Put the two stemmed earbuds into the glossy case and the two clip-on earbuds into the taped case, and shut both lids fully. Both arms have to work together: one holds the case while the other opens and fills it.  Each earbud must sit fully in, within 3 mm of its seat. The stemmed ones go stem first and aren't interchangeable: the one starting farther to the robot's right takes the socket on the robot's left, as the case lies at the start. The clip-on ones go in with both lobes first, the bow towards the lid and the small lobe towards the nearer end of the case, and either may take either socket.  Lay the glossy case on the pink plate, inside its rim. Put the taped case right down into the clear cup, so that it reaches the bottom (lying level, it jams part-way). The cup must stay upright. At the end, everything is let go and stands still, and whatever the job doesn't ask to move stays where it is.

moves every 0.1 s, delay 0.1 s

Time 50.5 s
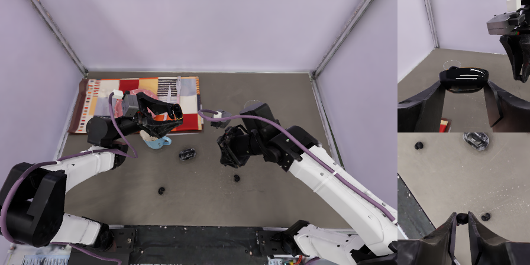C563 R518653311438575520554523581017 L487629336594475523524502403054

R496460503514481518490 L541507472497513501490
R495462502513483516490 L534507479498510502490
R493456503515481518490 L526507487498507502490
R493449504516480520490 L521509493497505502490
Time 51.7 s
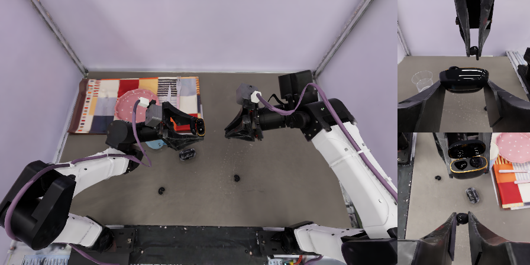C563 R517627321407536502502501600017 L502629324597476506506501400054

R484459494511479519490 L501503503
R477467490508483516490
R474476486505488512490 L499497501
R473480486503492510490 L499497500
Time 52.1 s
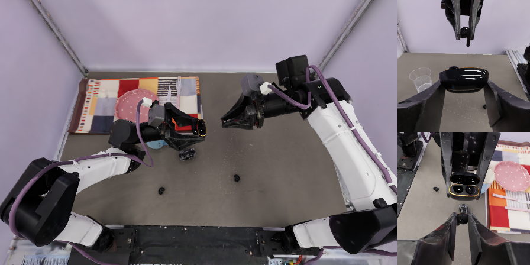C563 R514621324404525490487490599017 L503631325597477506506499400054

R474484488502494508490 L499498500
R480485489500496507490 L500498499
R484481491502497506490 L500498499
R487480491502498505490 L499498499
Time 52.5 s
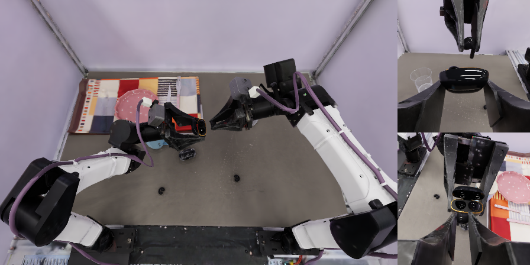C563 R507622323403521486483488598017 L503631325597477507507499400054

R488482490502498504490 L500498499
R489484490501498504490 L500498499
R489486491501499503490 L500498499
R491487492 L500498499
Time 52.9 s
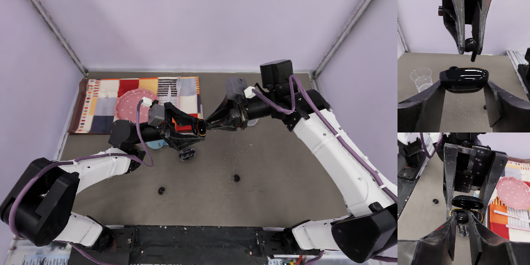C563 R504621323403519485482487598017 L503631325597477507507499400054

R493487492
R496485492 L500498499
R498486492
R499486492
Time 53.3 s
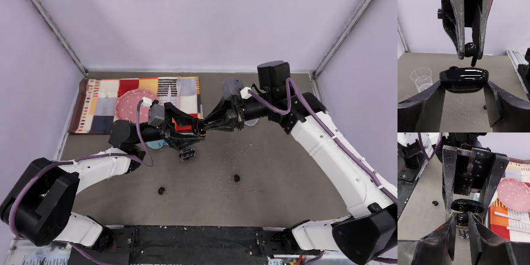C563 R502621323403519485483488598017 L503631325597477507507499400054

R499486492
R499487491
R499487492
R499490495
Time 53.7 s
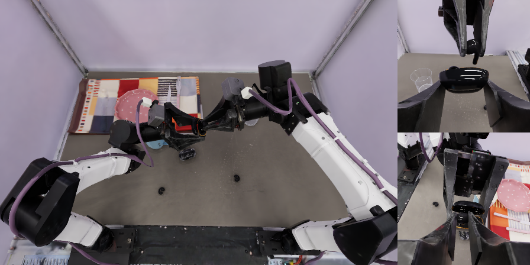C563 R502619322403518485483487598017 L503631325597477507507499400054

R499495498
R499498501
R499499502
hold
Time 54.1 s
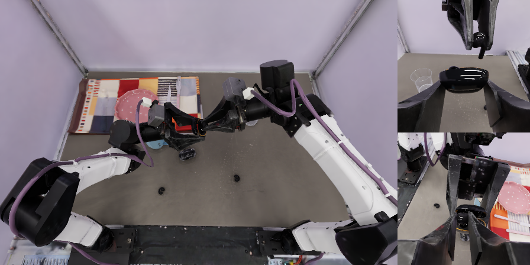C563 R502618320403518485483487598017 L503631325597477507507499400054

hold
hold
hold
hold
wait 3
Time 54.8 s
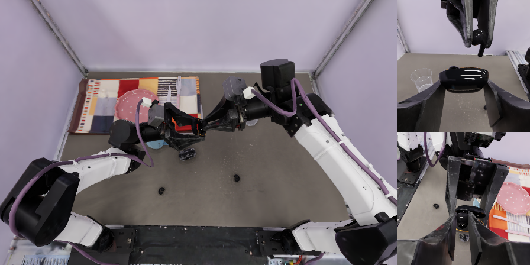C563 R502617321403517485483486597017 L503631325597477507507499400054

hold
hold
hold
hold
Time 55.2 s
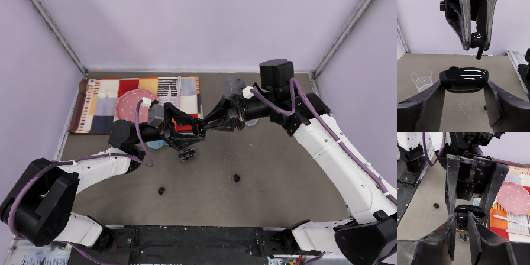C563 R502618321403518485483486598017 L503631325597477507507500400054

R499501499501498503490
R497502499502497506490
R495504499503496509490
R495508498501496510490
R498504496501497508490
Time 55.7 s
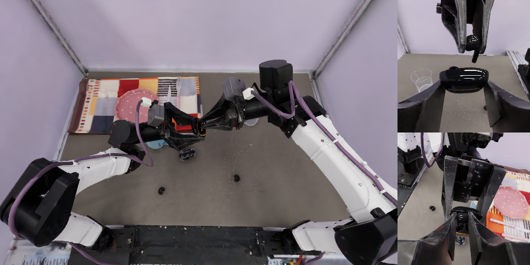C563 R500619322402514484482483597017 L503631325597477507507500400054

R500495495502498507490
R502491494502498505490
R503494493501499503490
R503501493
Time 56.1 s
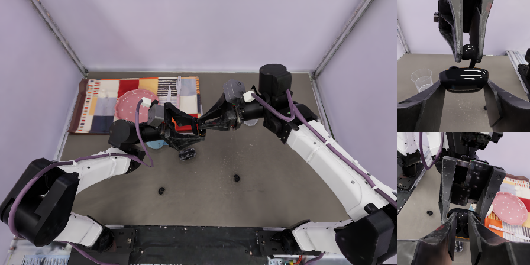C563 R499619323402508482481480596017 L503631325597477507507500400054

R504507493
R504511493
R504511493
R504511493
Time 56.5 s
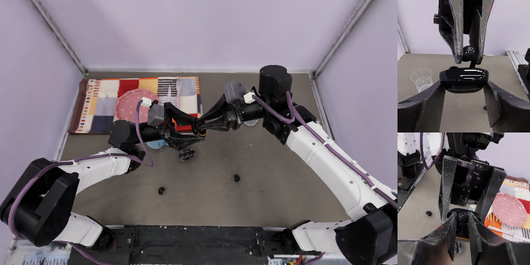C563 R499620323402507482481480596017 L503631325597477507507500400054

R504510493
R504509494
R505508494
R504508494
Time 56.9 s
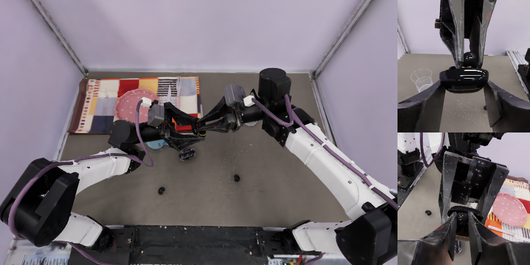C563 R499622323402507482481478596017 L503631325597477507507500400054

R504508494
R504508494497500499490
R504508494497500499490
R504508494497500499490
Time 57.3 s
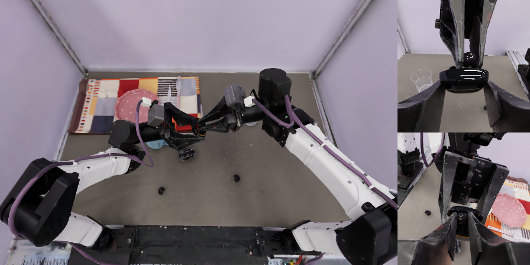C563 R499622322402507482481478596017 L503631325597477507507500400054

R504508495497500499490
R503505497497500499490
R502504499
R501503500
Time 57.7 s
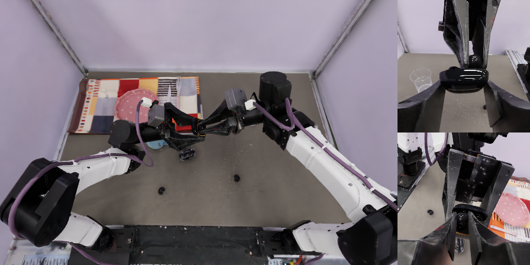C563 R500623321402507481480479596017 L503631324597477506506500400054

R501503500
R501502500
R501502500
R500502500
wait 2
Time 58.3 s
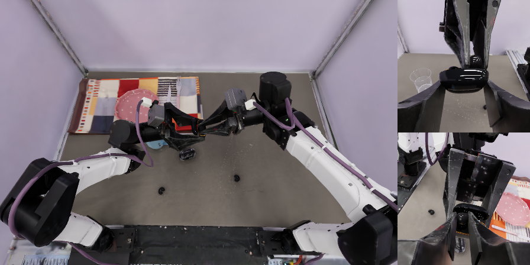C563 R500623321402507481480480596017 L503631325597477506506500400054

R500501501499500500514
R500500501500500500505
hold
R500499501501500500495
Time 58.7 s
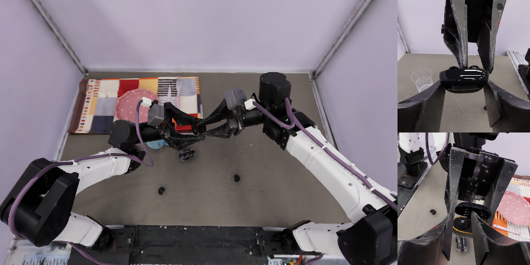C563 R500624320402507481480482596024 L503631325597476507507500400054

R499499501
R499499502
R499498502
R500498502
R500499502
R500495502
R501491501
R508487502498502499500
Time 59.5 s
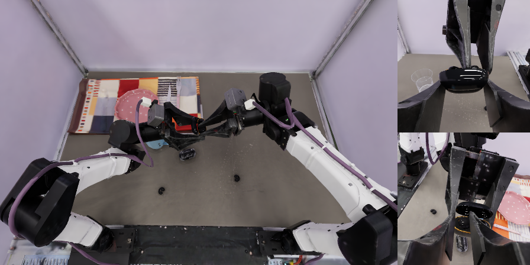C563 R500624320402507481480482596021 L503631325597476507507500400054

R515482503495504497500
R520483504493506496500
R521485503492506496500
R518491500492505496500
